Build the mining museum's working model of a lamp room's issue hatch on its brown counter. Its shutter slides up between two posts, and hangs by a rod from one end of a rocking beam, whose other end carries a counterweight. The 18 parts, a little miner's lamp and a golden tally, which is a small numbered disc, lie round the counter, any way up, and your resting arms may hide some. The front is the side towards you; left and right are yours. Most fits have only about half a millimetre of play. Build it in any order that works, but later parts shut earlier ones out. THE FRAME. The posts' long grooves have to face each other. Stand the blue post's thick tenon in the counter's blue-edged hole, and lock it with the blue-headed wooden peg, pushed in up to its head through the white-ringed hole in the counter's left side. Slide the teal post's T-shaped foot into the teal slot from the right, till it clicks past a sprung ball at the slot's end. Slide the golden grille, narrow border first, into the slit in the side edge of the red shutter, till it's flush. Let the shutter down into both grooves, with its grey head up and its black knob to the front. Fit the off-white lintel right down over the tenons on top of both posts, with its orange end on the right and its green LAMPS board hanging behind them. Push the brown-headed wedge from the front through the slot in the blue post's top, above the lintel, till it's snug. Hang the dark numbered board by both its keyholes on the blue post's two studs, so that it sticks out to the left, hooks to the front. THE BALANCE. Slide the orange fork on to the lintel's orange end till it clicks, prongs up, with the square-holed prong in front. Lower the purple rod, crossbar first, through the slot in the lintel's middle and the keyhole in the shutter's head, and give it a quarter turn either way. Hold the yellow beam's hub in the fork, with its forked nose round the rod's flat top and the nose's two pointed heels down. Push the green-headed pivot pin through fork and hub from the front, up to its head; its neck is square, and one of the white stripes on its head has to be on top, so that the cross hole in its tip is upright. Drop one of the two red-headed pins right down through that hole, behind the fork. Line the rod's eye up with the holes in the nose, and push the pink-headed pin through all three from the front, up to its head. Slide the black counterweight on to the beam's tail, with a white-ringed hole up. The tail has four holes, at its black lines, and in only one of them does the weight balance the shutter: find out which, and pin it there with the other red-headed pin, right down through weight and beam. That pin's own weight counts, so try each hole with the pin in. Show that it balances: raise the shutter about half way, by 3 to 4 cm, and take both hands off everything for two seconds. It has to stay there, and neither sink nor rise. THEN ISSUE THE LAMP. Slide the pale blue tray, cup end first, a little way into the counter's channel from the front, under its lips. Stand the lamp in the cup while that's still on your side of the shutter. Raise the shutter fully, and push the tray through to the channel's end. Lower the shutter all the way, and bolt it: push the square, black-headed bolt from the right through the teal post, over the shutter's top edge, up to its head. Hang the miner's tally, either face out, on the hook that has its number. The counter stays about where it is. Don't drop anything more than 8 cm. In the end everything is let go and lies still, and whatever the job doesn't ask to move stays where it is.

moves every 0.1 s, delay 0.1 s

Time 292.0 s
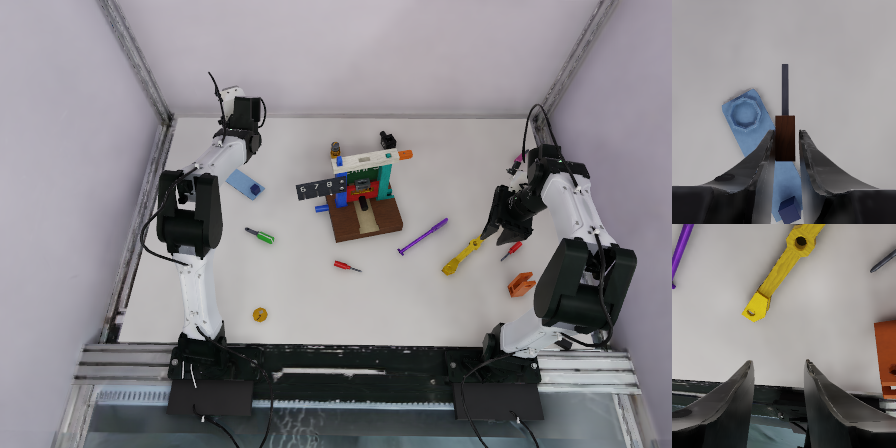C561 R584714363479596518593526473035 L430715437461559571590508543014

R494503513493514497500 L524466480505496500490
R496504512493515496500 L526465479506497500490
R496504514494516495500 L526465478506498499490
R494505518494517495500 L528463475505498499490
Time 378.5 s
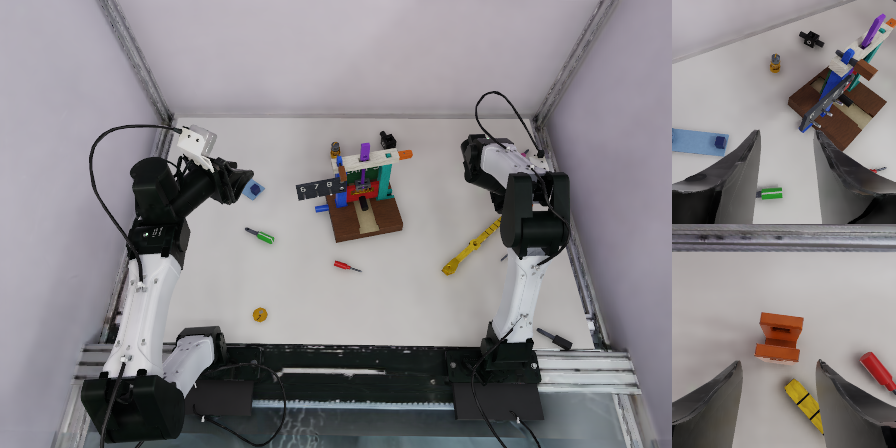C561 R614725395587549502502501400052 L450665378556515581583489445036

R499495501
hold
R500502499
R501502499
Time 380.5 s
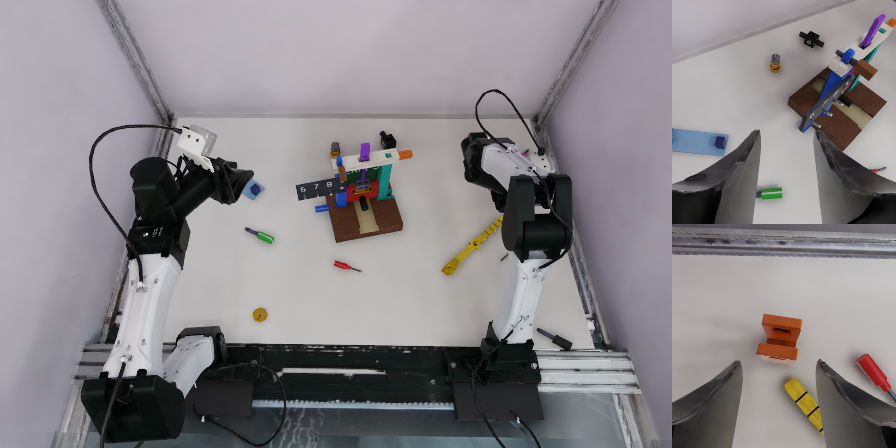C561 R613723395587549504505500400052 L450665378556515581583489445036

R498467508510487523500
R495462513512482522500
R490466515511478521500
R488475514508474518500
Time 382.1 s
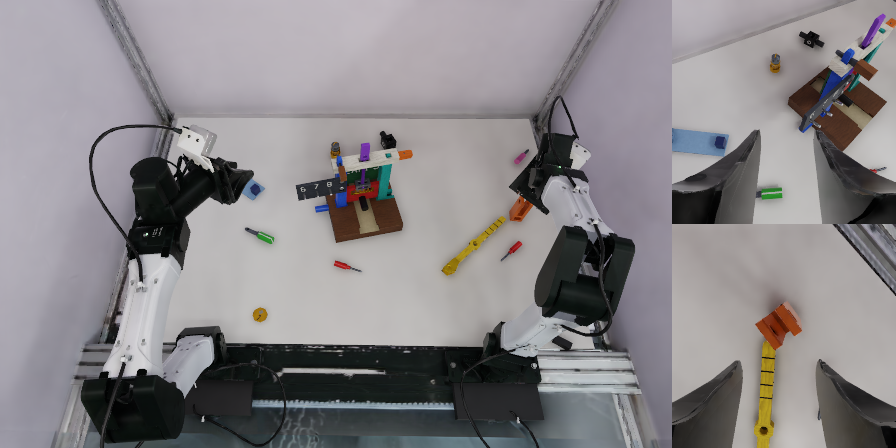C561 R615715391537577551575508434052 L450665378556515581583489445036

R497497511508467497500
R495492513509474498500
R495489514510476498500
R496486515511477498500
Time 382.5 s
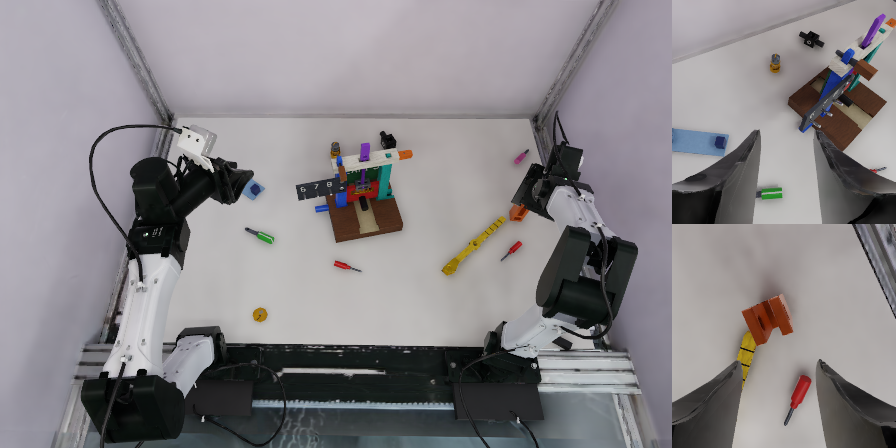C561 R616720389526579556588504453052 L450665378556515581583489445036

R497488513511478498500
R498487512511482498500
R497487513511482498500
R496486513512481498500
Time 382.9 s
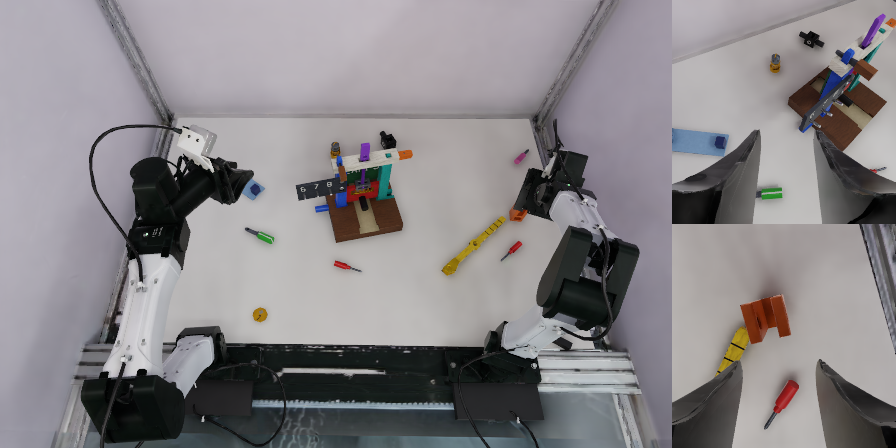C561 R616722388519578560595502468052 L450665378556515581583489445036

R497487512512479497500
R497486512512483498500
R496483514511487499500
R495481516511490500500
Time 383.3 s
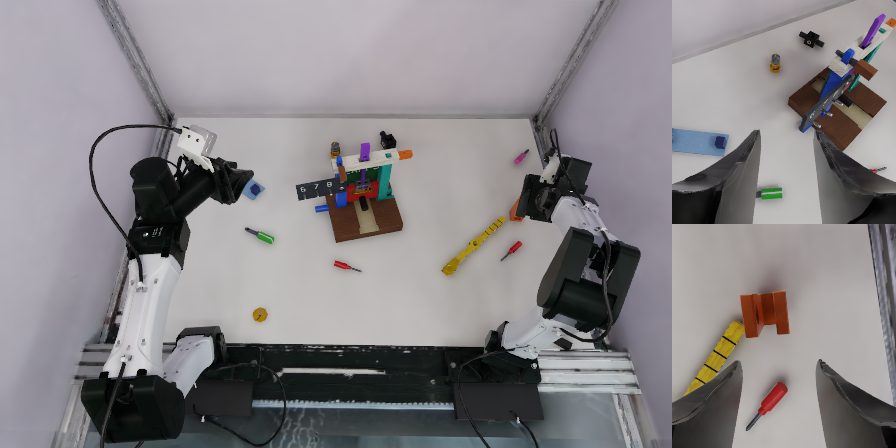C561 R617724387514577562598499479052 L450665378556515581583489445036

R495480516511492501500
R496481515511494502500
R496481515511495502500
R497483513510496502500
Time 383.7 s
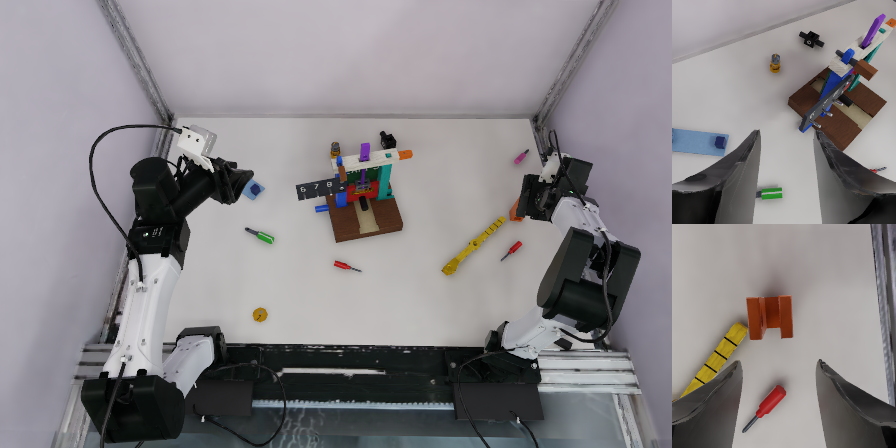C561 R616723388512575565599499483052 L450665378556515581583489445036

R496488510507496502500
R497494506503497502500
R498499502
hold
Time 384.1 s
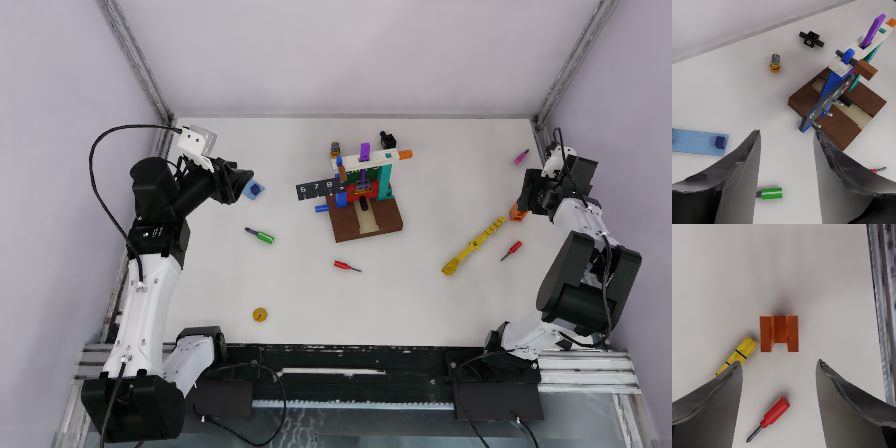C561 R615719391508570571599502487052 L450665378556515581583489445036

hold
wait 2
R502506508501501498500
R503511515503501497500
R504511516503501497500
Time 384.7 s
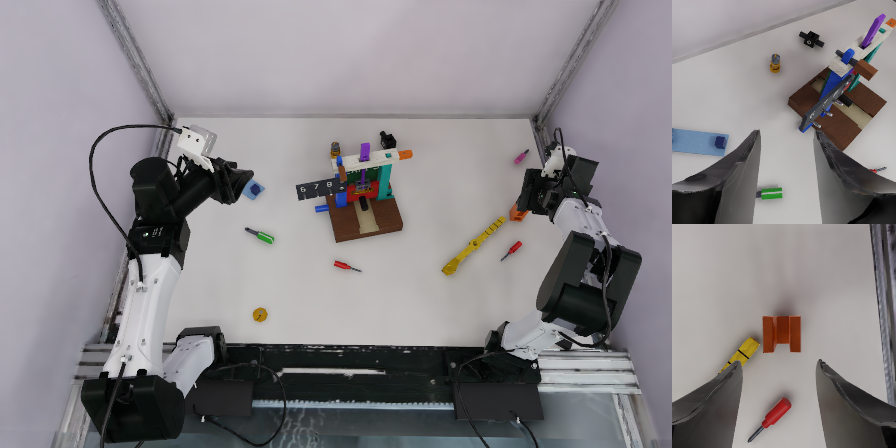C561 R616719391508570571599502487052 L450665378556515581583489445036

R503517514
R502519510
R501520509
R499522507499501499500
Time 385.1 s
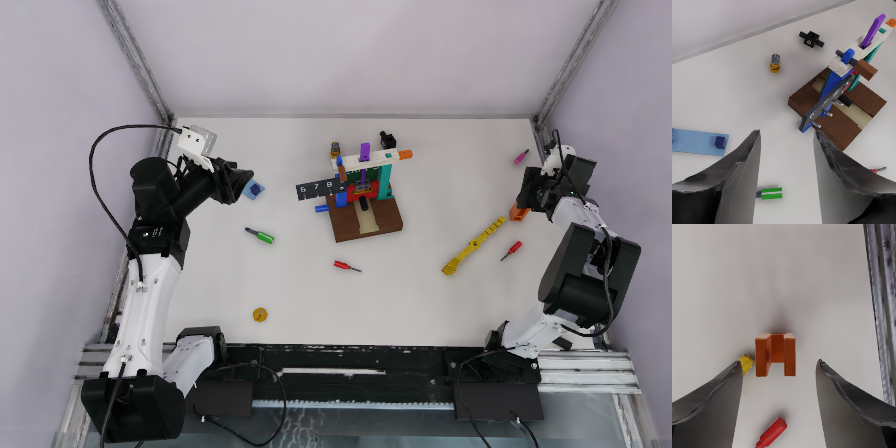C561 R617721395509567573599501487052 L450665378556515581583489445036

R498521503
R497520501497501500500
R496520500497501500500
R496522499496501500500
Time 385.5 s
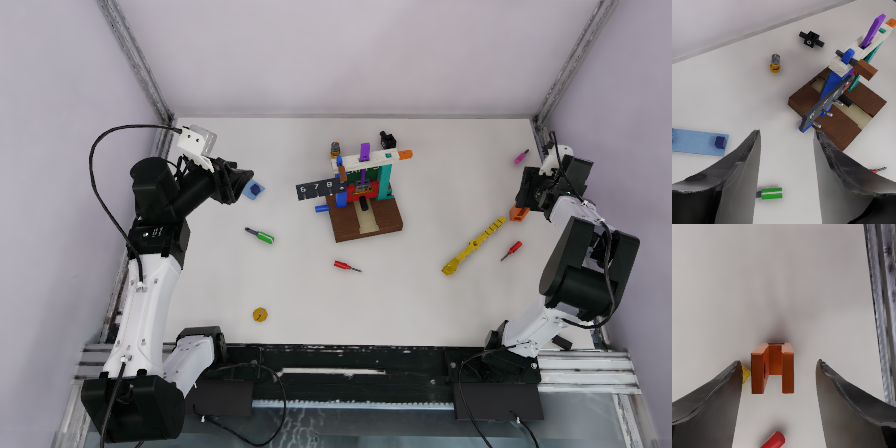C561 R618724397509567574599501487052 L450665378556515581583489445036

R496523499496501500500
R496522498496501501500
R496519498497501500500
R496516497497501500500
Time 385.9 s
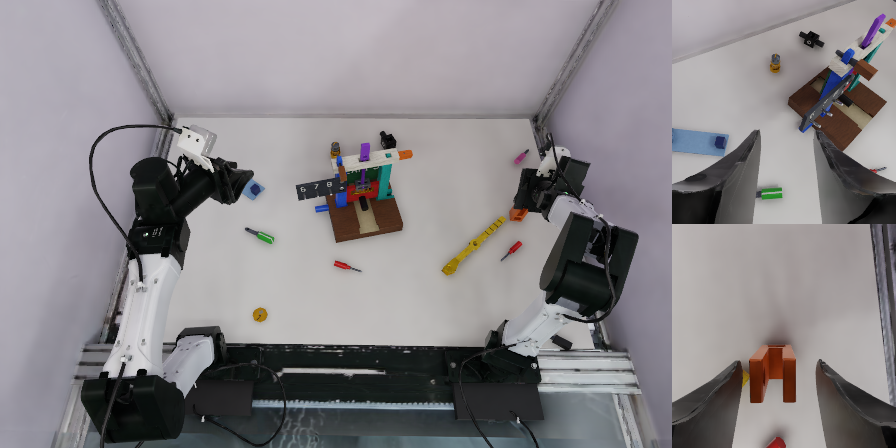C561 R618727397509568573599501487052 L450665378556515581583489445036

R496514497
R496514496497501500500
R496514496497501500500
R496514496497501500500
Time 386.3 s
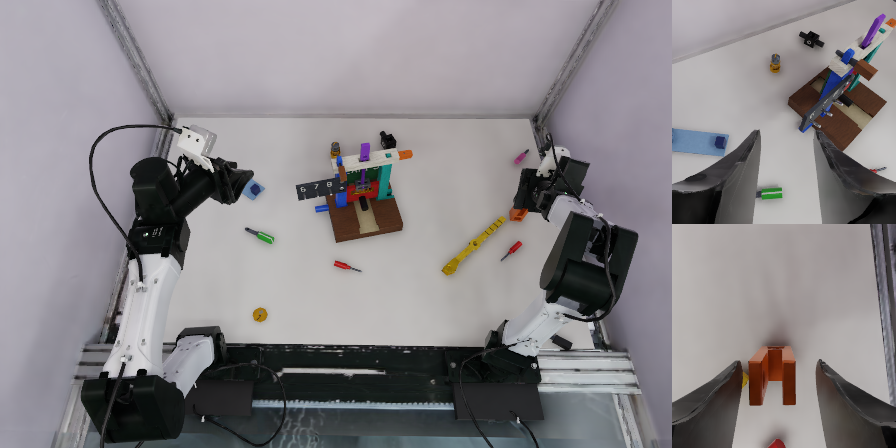C561 R618727398509568573599501487052 L450665378556515581583489445036

R496513496497501501500
R497510497
R499504499
hold
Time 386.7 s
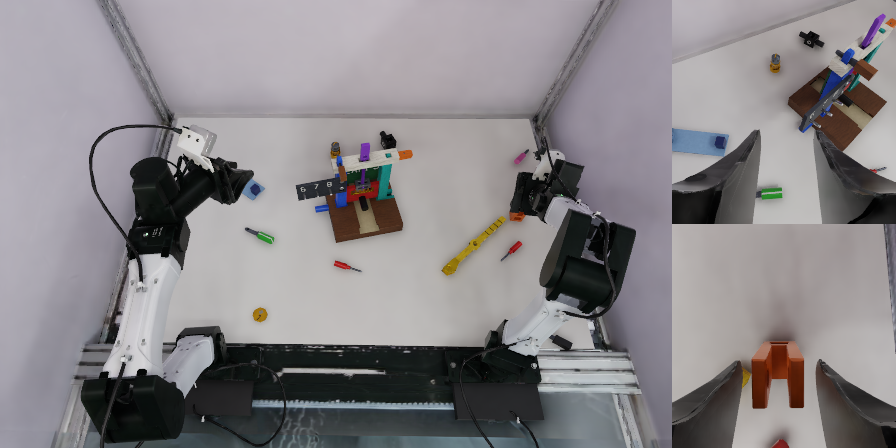C561 R617730397509570571599500487052 L450665378556515581583489445036

hold
hold
hold
R500500500500500500460
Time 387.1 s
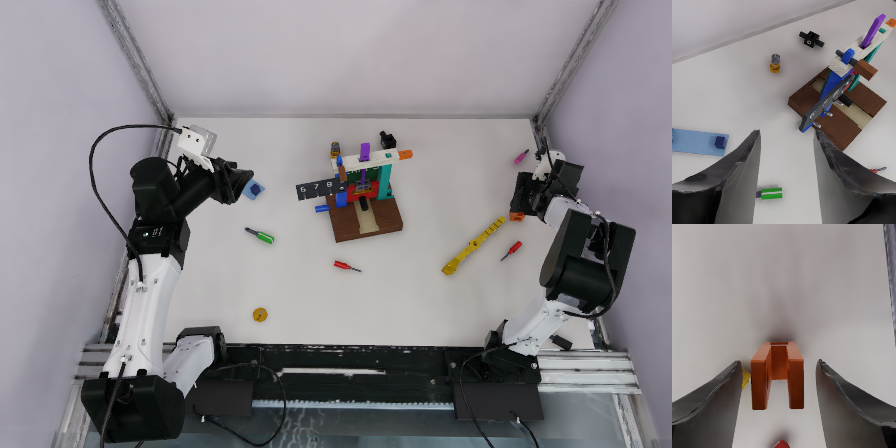C561 R617730397509570571599501486052 L450665378556515581583489445036

R500500500499500500460
R500500500499500499460
R500500500500500499471
R500500500500500500471
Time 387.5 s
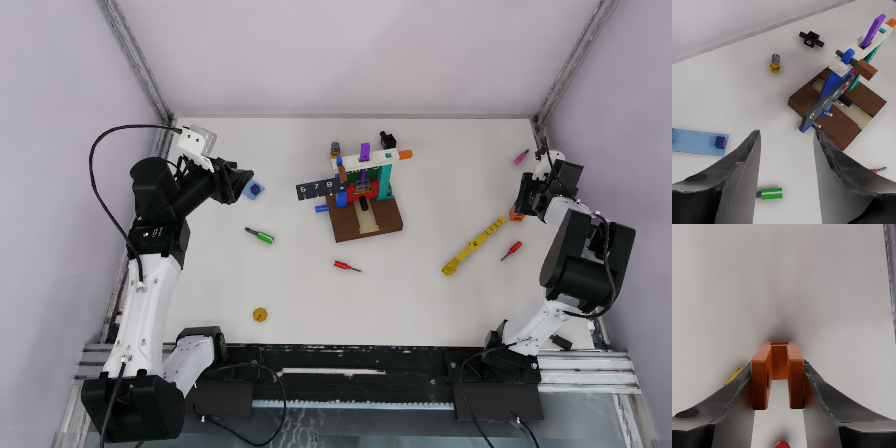C561 R617730397509570571599501486030 L450665378556515581583489445036

R500500500500500500471
hold
R500496494496503501490
R500493489493506503490
R499481494494512503490
R498469500495517503490
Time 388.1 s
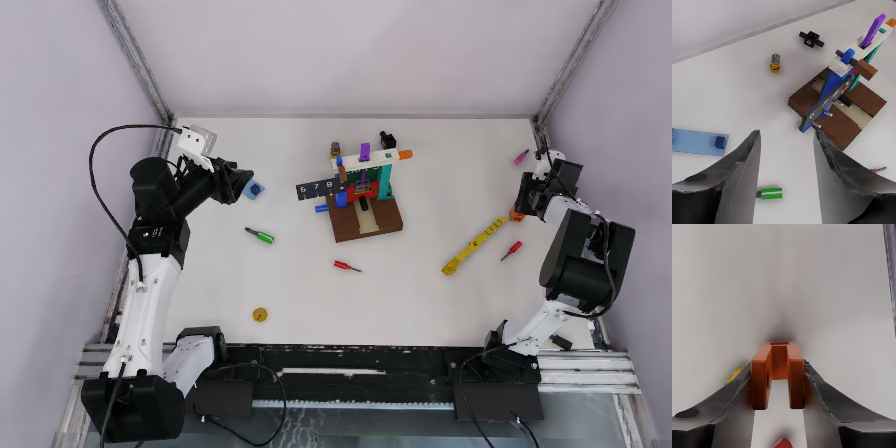C561 R617730396511572569599501483030 L450665378556515581583489445036

R490471510496522502490
R484475518497526502490
R480483521499529501490
R478494519498531501490
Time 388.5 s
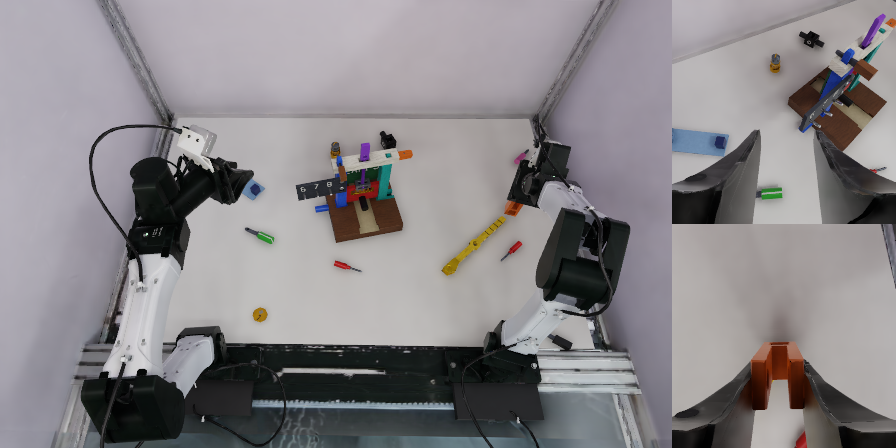C561 R611724400520575563595502468030 L450665378556515581583489445036

R479501515498533499490
R479499515500533497490
R478492519505529495490
R479487521508525495490
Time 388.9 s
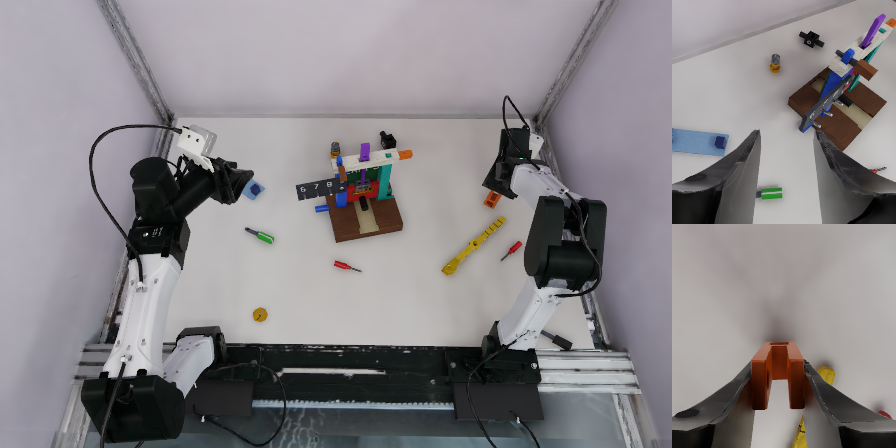C561 R600726407534577555584501446030 L450665378556515581583489445036

R484486519508520495490
R494487513506516495490
R499493509505512496490
R499498505503509496490
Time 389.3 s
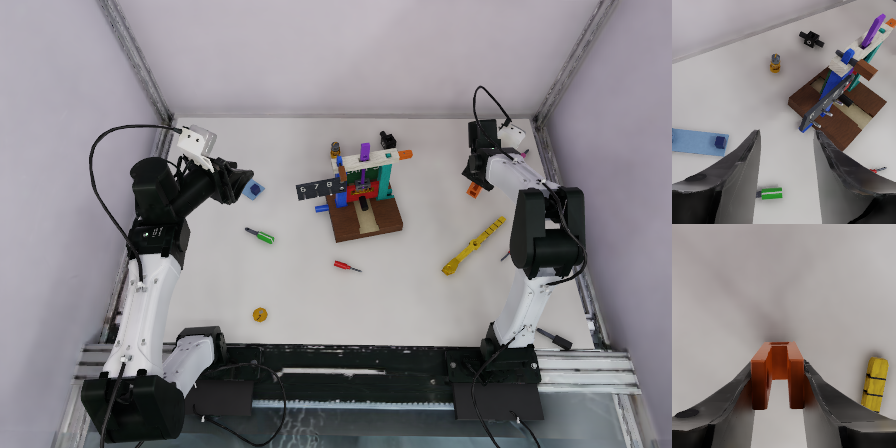C561 R591725413543573554576503435030 L450665378556515581583489445036

R499501505503507496490
R498501507502506496490
R497498508503504497490
R500497507503504497490
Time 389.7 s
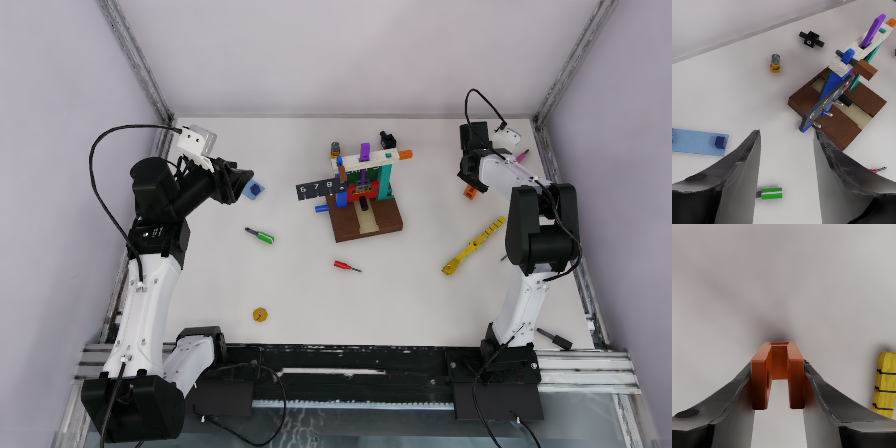C561 R590728413547572552573502432030 L450665378556515581583489445036

R504496505503504497490
R507497504502503497490
R506500503502503497490
R506500502501502497490
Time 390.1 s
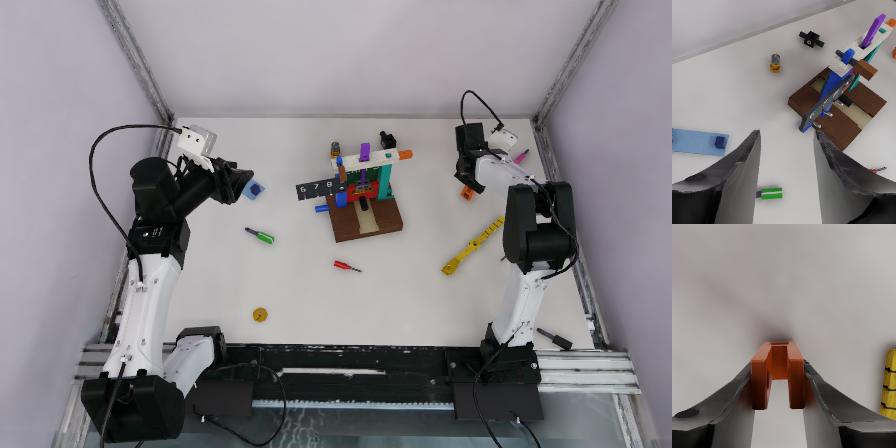C561 R589729414547572551572502431030 L450665378556515581583489445036

R506500501501502497490
R506499500501502497490
R506499500500502497490
R506499499500502497490
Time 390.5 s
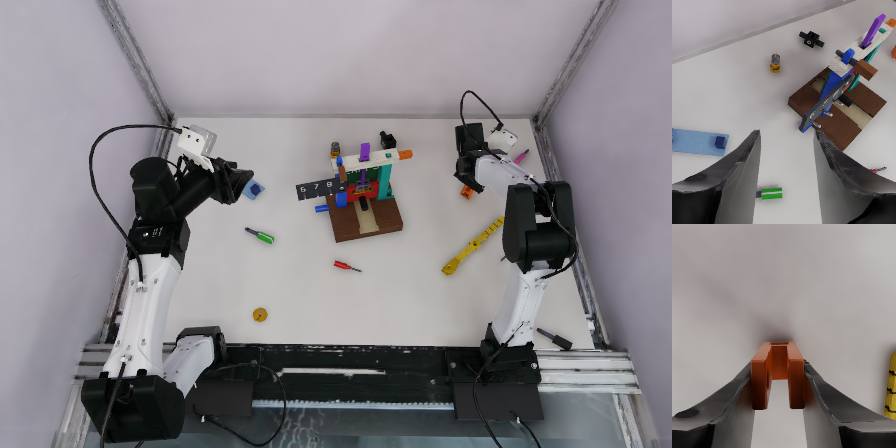C561 R589729414547571552572503431030 L450665378556515581583489445036

R507500499500502497490
R506500499500502497490
R505500499
R503501499
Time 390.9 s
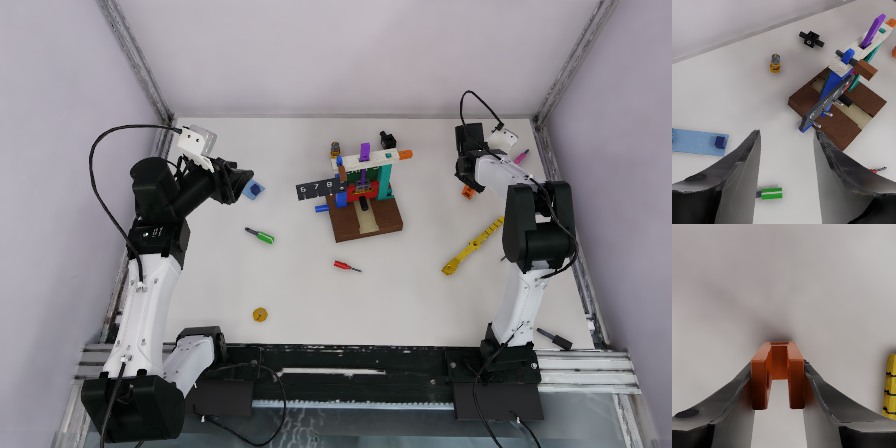C561 R590729414549570552571501430030 L450665378556515581583489445036

R502501499
hold
hold
hold
